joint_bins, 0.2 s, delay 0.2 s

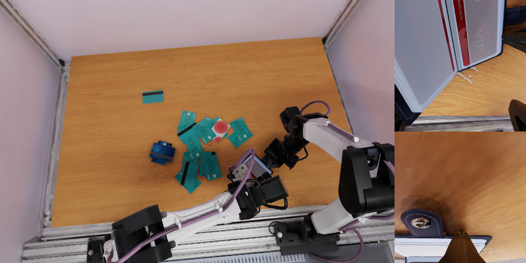R joints 4 103 56 -57 -22 49, 227 -228 14, -27 35 -90, -76 -65 -3, 0. L joints -75 117 85 -33 -5 -101, 140 -160 60, 19 -39 -90, 41 -80 43, 93. Camera 68 32 864, 34 -1 -94, -9 -100 -2

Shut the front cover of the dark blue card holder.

128 128 128 128 128 128 0 127 119 112 149 124 128 251
